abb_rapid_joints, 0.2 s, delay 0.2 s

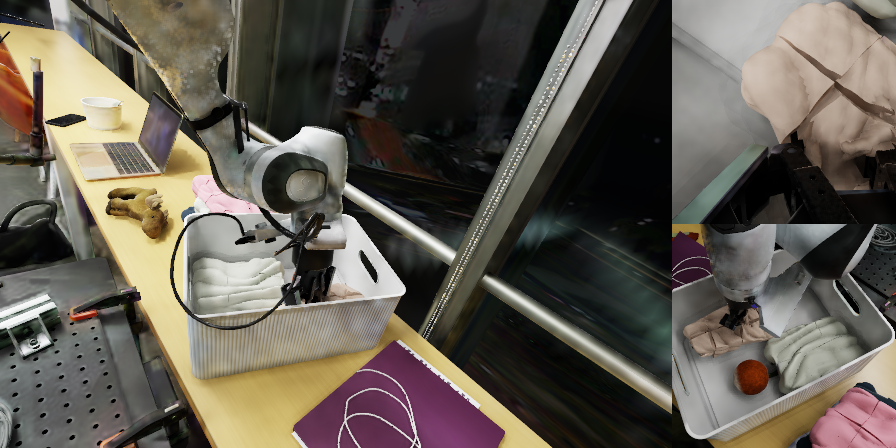R joints 13 37 -16 -110 -9 142 75, 604 -70 72, -6 -26 -96, 92 35 -15, 38. Camera 292 -411 548, 60 63 -49, 78 -58 21
MoveAbsJ [13.1,37.2,-16.3,-110.4,-9.3,142.4,75.4], vmax, fine, tool0;
g_MoveTo 38.0;

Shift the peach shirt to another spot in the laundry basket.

MoveAbsJ [12.5,38.5,-15.8,-109.4,-8.7,142.5,75.0], vmax, fine, tool0;
g_MoveTo 0.3;
